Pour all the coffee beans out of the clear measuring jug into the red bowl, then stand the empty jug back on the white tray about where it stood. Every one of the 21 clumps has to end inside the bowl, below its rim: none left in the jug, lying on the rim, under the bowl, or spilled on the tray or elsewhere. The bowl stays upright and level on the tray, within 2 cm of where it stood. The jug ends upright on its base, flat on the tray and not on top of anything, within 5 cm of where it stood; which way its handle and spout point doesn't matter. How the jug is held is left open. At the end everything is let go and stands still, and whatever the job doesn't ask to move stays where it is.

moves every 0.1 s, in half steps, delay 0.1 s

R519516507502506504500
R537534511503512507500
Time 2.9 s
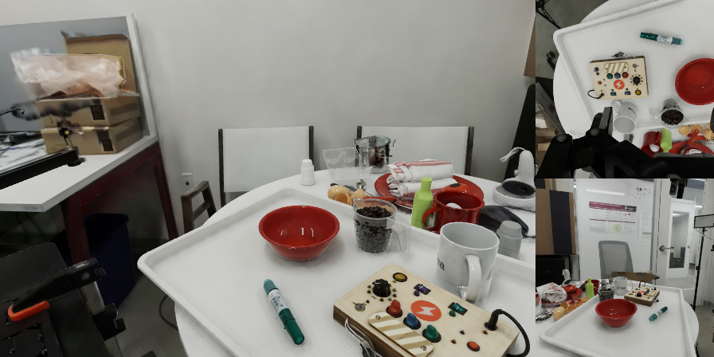C522 R490484345519598494452515587083e384399278

R558552519504518509500
R574562524506524513500
R580564528507526514500
R584564531508528516500
R585564532508528516500
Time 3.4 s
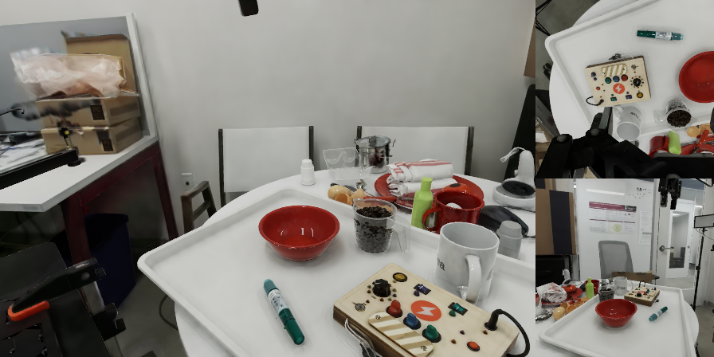C522 R499495347512599495462510592083e396396285

R583562533507528514500
R583562533507528514500
R581564534508530516500
R581562534508530516500
R581564534508530516500
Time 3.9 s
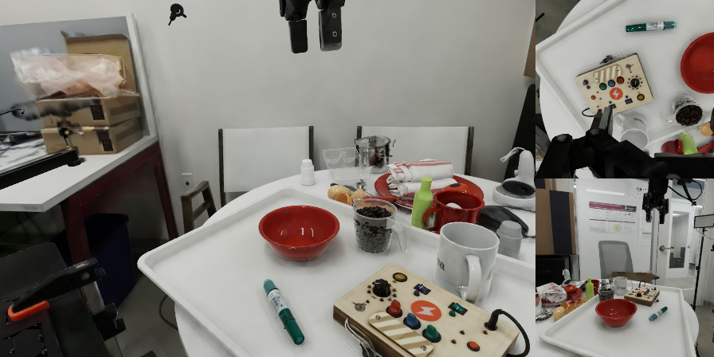C522 R511507352502600498476503597083e415396296

R584566535508532516500
R581566534508530516500
R581566534508532516500
R581568534508534516500
R576566534508534516500
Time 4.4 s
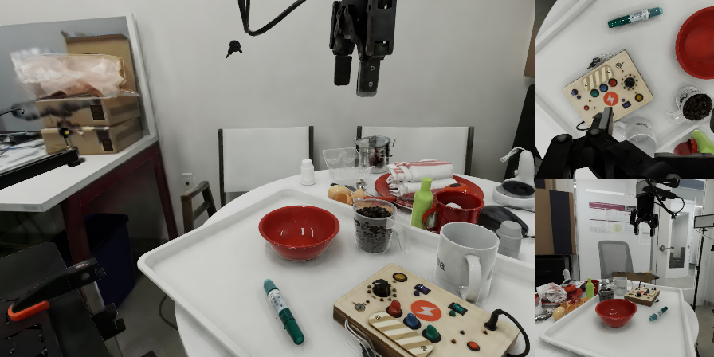C522 R523519356493600503494497600083e433401304

R576566534509534518500
R575568535510536520500
R568560531509534518500
R566562530508536521500
R564564531509538522500
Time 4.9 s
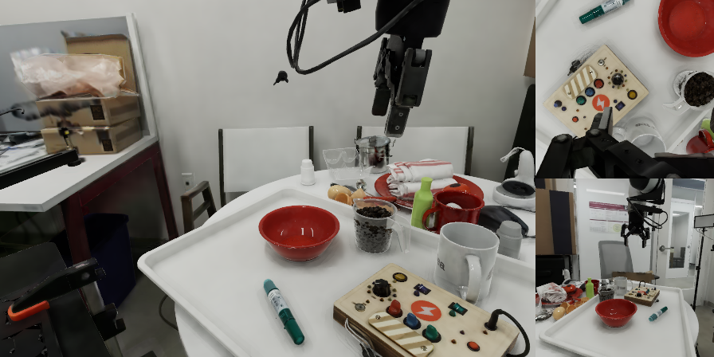C522 R535532361485598511514492599083e449410310

R553550528508532521500
R554556529509534522500
R554560534510538524500
R543544528507530519500
R543548530508532521500
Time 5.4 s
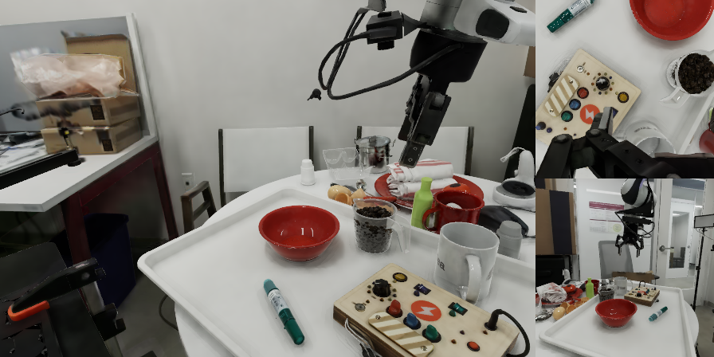C522 R544543366477595520535489593083e461422313

R542552533510538524500
R542556535511544528500
R543562535512546530500
R540562536512546530500
R533556537514546529500
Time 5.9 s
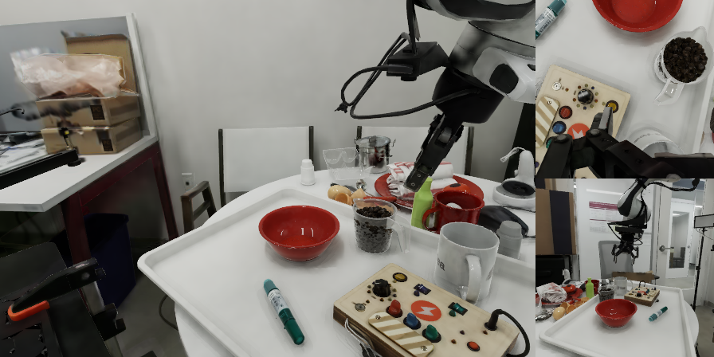C522 R550555370471590531558491581083e471433315

R526536530510534522500
R518528527510532520500
R513520527510530520500
R510516526510528520500
R508510521508522516500
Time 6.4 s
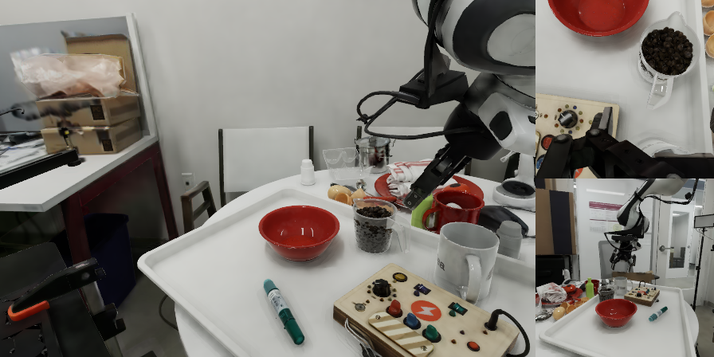C522 R553563374469585542574494567083e476443314

R506508517507520514500
R503506516507520514500
R501506515507522514500
R501508515507522514500
R501510515507522514500
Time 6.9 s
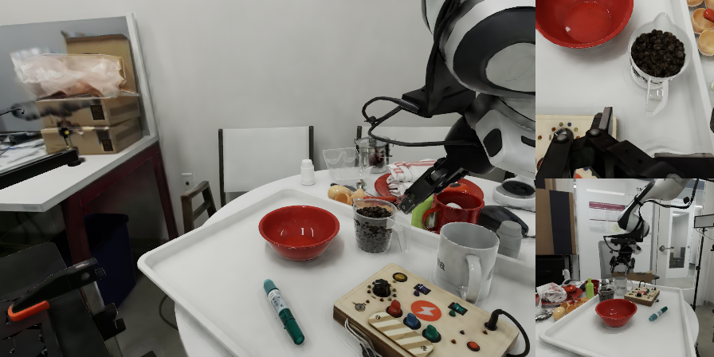C522 R553566376468582548581498559083e478446313

R502506513506518513500
R505502511506512508500
R507496510504508505500
R509492509504506503500
R506492508504506503500
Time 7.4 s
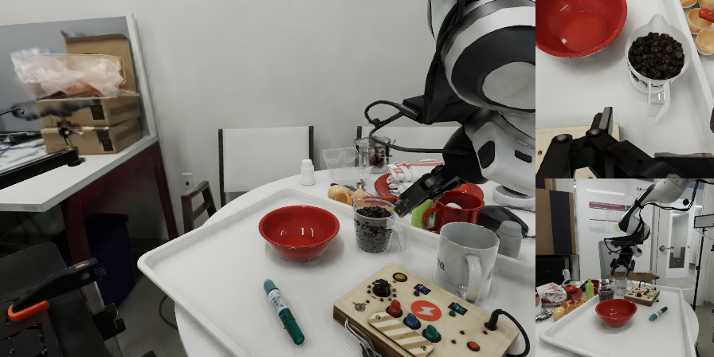C522 R552567376467580551584499555083e479448313

R506492508502506504500
R505494506
R504498503
hold
hold
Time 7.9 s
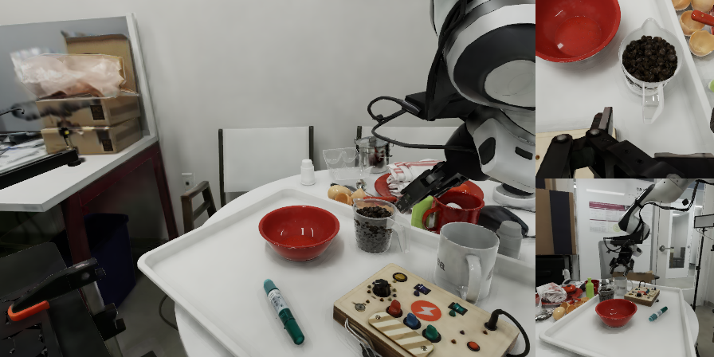C522 R553566377468579552585500552083e479448312

hold
hold
hold
hold
R494518510500498500484
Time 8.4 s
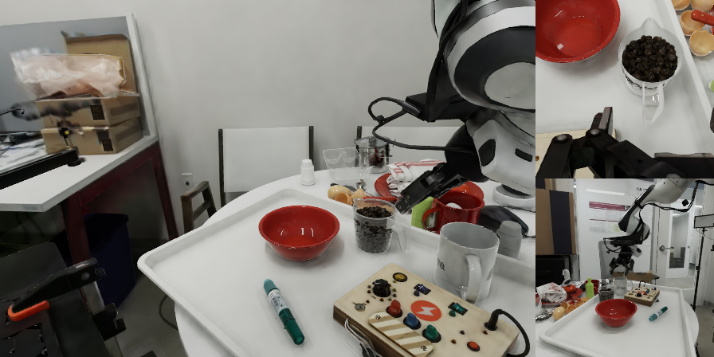C522 R553567377468579552585500552083e479449312

R490536516500500500484
R490538516500500500486
R493544519499500498478
R498544519500500496484
R502540519499500494485
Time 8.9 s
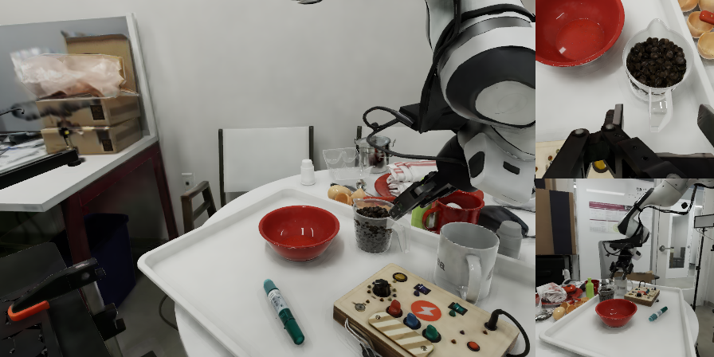C522 R550572380465578553585502553056e480452313

R503532516499500494494
R504528513499500494500
R506524513498498492500
R505524511498498492500
R505522511498498492500
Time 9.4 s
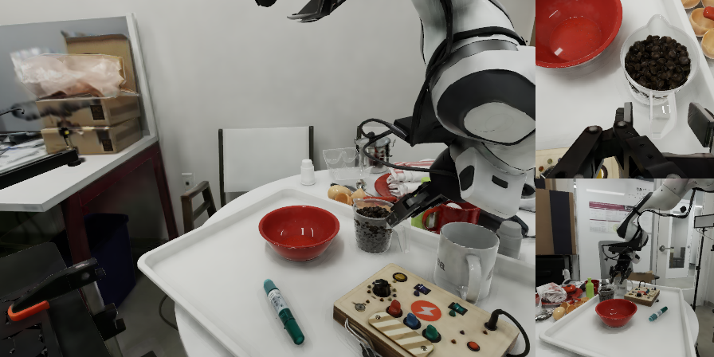C522 R550576382466577553585502552050e481455314

R503524512498498492500
R503524512498498492500
R504522509498498492500
R505518506498498492500
R507514505499498494500
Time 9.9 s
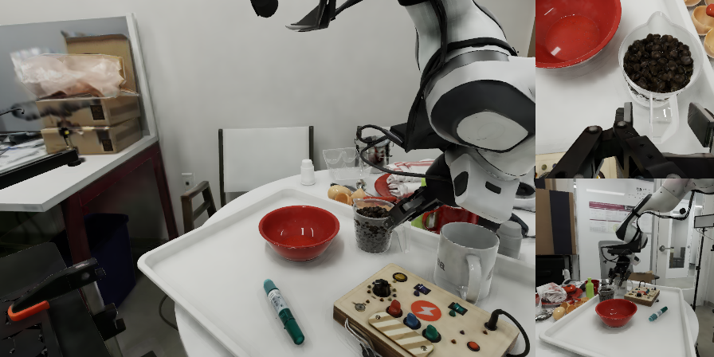C522 R549579383466577553585502552050e481456314

R506510504499498494500
R506508504499498494500
R504508505499498494460
R501506502497498495460
R500506500498498496460
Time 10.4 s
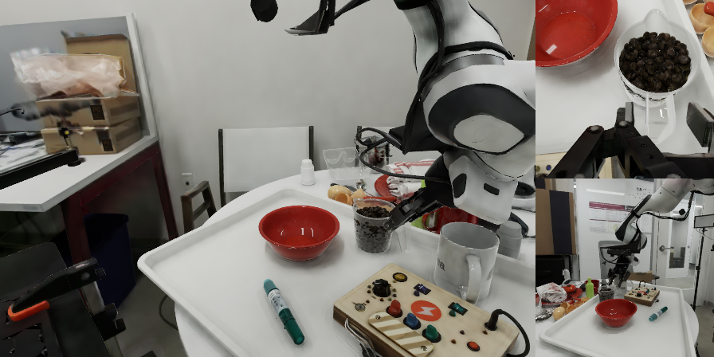C522 R550579384467578553585500552039e481457315

R500504496499498498461
R499502494500500500470
R499502494500500500474
R497502495498500501474
R496502497498500501474
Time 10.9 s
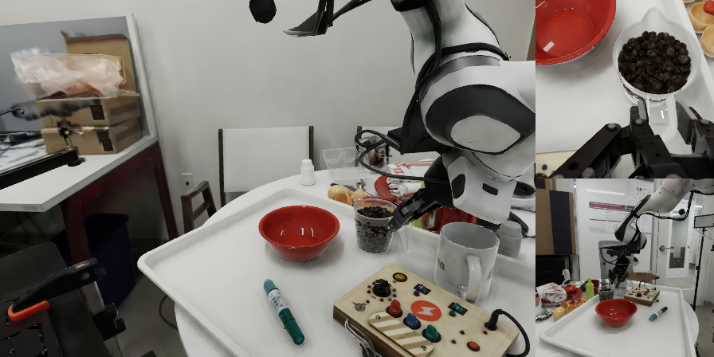C522 R550580384468579553585500553026e481457316

R496500497
R496500497
R496500497
R496500497
R496500497
R496500497
R496500497
R496500497
R496500497
R496500497
R496500497
R496500497
R496500497
R496500497
R496500497
R496500497
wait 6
R498482501
R498464501
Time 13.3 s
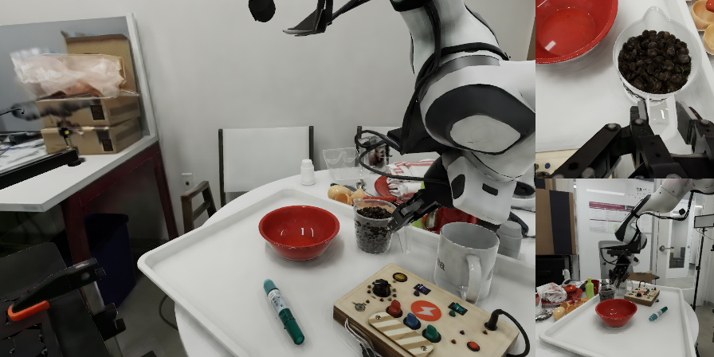C522 R550580383468579552585500552026e480455316

R493428499493498495490
R488392499486498489490
R477364493478498482490
R463350489470498475490
R446360480466498470490
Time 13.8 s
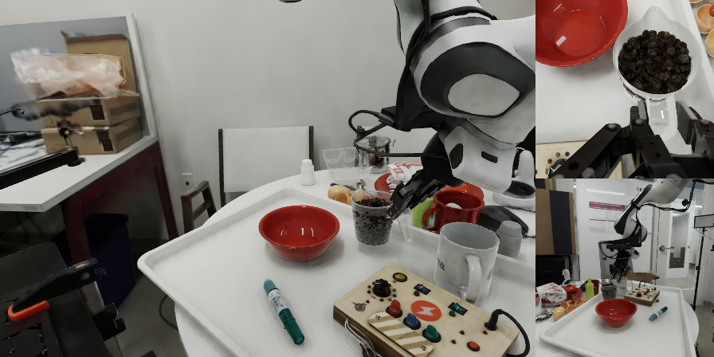C522 R548568381471586542584502555026e474444318

R428378470463498469490
R418408464463498469490
R417434462463498469490
R438456472475500476490
R446470480477500476490
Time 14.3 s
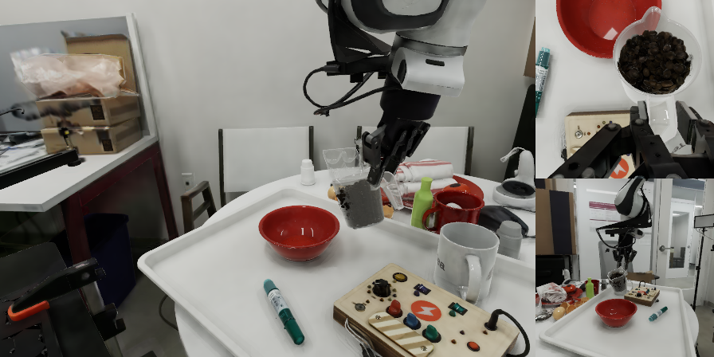C522 R535553375486598517583502556026e458422322

R456478483478498477490
R465480488481498478490
R469482500481498478490
R475480508483498479490
R481480511484496481490
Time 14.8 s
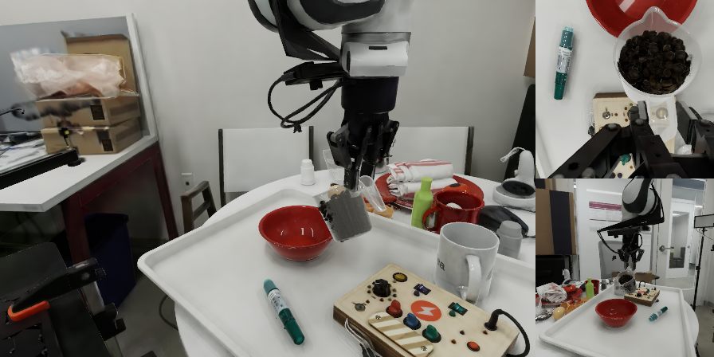C522 R527554369497600500582503557026e448416325

R485480516487496482490
R494480516493498486490
R498482519492498484490
R500482522487496482490
R497482526483496479490
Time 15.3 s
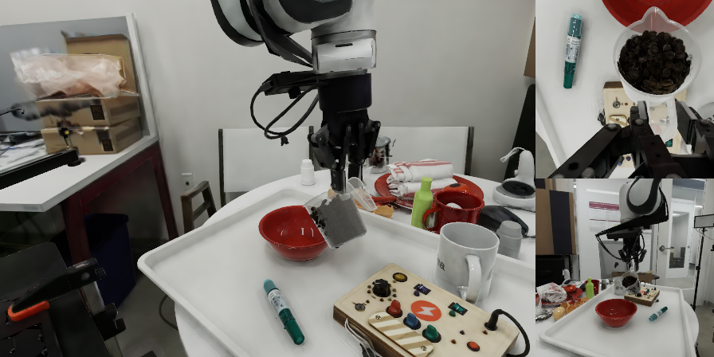C522 R523553368505599488582503557026e443414328

R497484530488496484490
R500486531495496489490
R506486526501496493490
R514488520
R516488519
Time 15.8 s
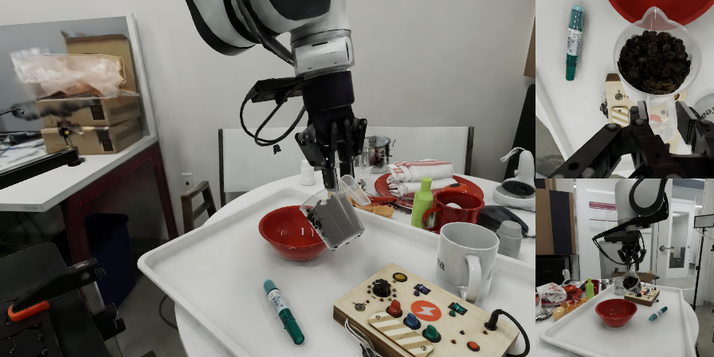C522 R521553369511598481582502558026e439414331

R515488522
R511488523
R508490521
R505492515
R502496508
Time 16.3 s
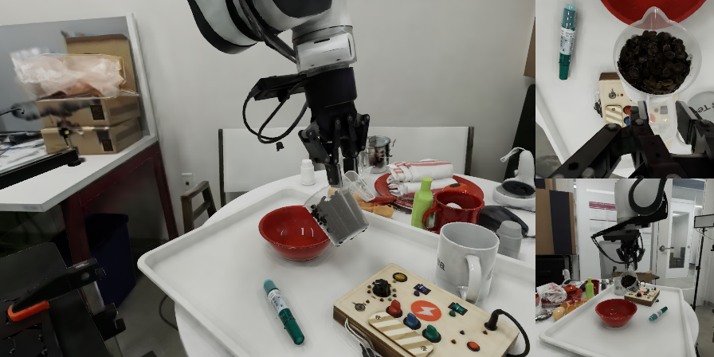C522 R523552371513598483581500558026e439414331

hold
hold
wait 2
R495502503491500495490
R491502509484500490490
R485504519472502483490
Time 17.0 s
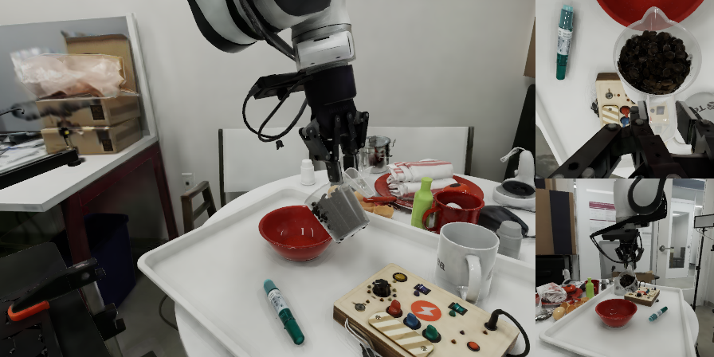C522 R523551372515597482580499560026e438414333

R479510526462504476490
R478516533457504470490
R483522535455504466490
R490528534454504464490
R496528533454504464490
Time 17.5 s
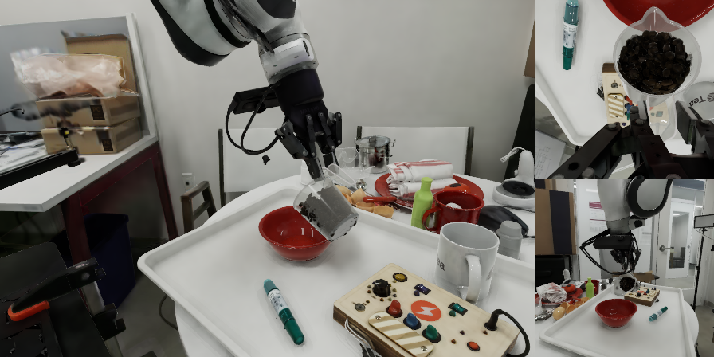C522 R515552378528588461580501560026e431419342

R501528530457504465490
R506526530459504466490
R509520527463504469490
R508512525466502470490
R508506525468502471490
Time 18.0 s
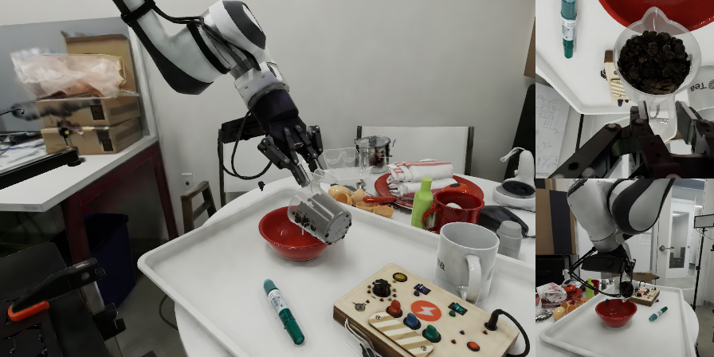C522 R512556383540571442581502559026e424430355

R505500524469502473490
R503498525469500473490
R503498525469500473490
R501502524469500473490
R499504525468500471490
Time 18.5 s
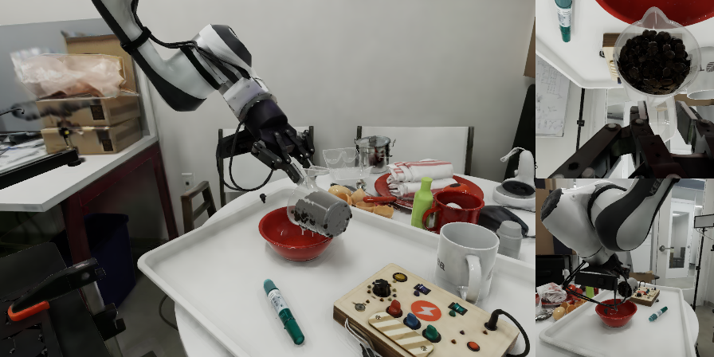C522 R510556387548555432581502559026e420441363

R499506525468500471490
R498506528468500471490
R498508528469498473490
R500508527473498475490
R501508524476498478490
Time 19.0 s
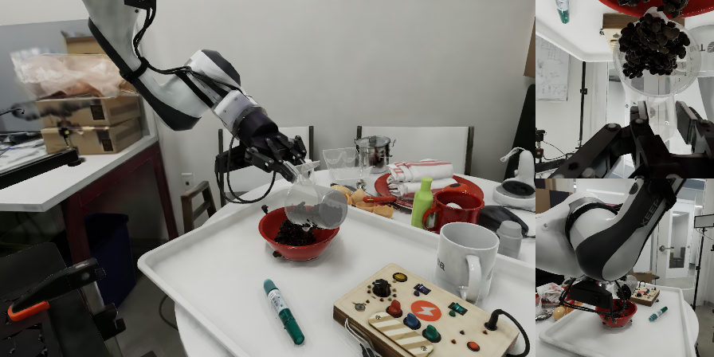C522 R508556390554537424581502558026e416454368

R500508522477498480490
R499510521477500480490
R496510520477498480490
R499512516483498484490
R500510513488498488490
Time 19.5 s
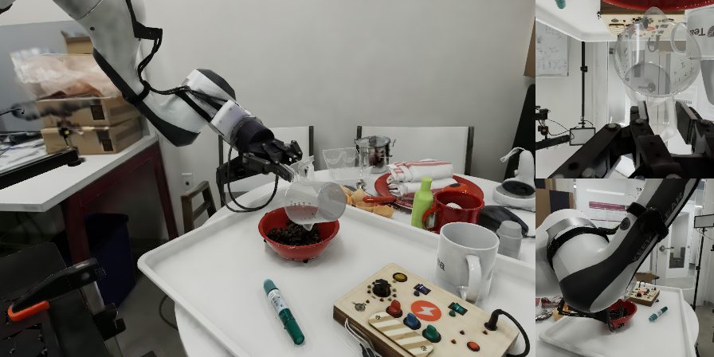C522 R507557393556524421582501558026e415464371

R502508508491498491490
R501504506495498494490
R500504504496498495490
R499504503496500495490
R498504501494500496490
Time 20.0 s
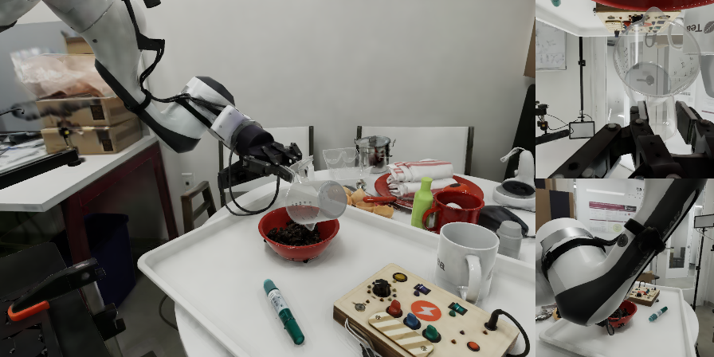C522 R507557394557521421581500558026e415469372

R498506501
R498506501
hold
hold
hold
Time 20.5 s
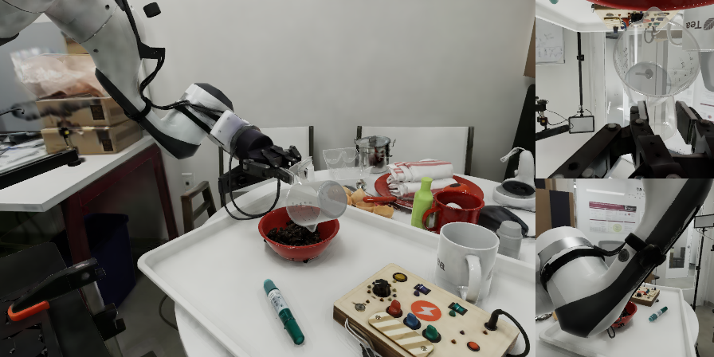C522 R507558394558518420581500559026e414472372

hold
hold
R496500497
R496500497
R498500496
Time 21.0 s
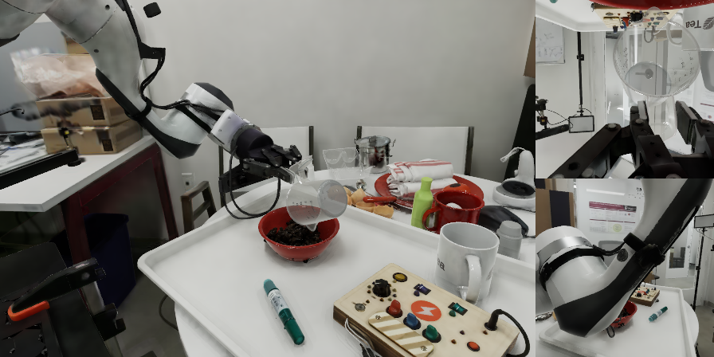C522 R507558394558518420581500559026e414471372

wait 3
R500494496510500506490
R503488492519500511490
R507484488530500521490
R512480483540500527490
R516478477546502531490
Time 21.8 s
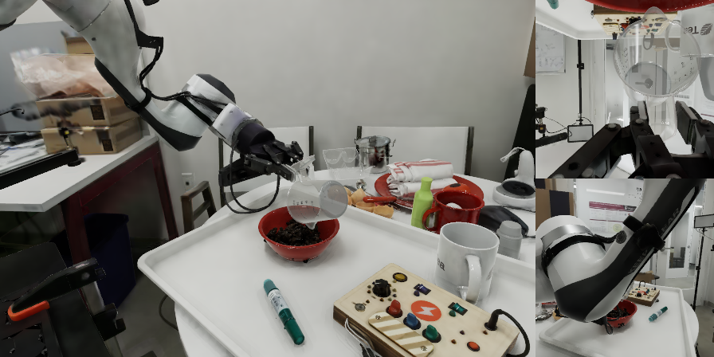C522 R509556395556529423581500559026e415463370

R516480472550502534490
R519486471551502536490
R518494473551502536490
R521494474551500536490
R521494479551500536490
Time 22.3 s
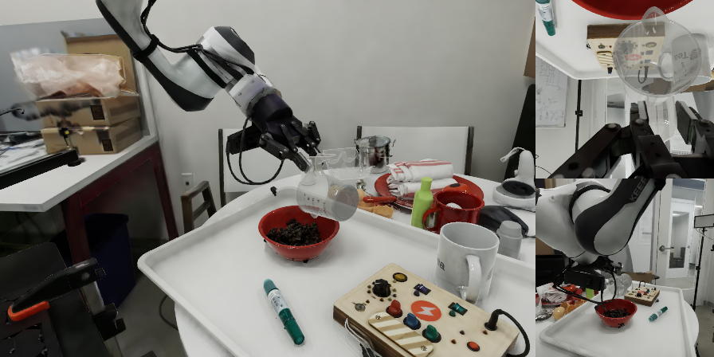C522 R516552392547559434582498557026e422442363

R525488483551500536490
R527482487551500536490
R532480489551500536490
R535480490550500534490
R539486492551498533490
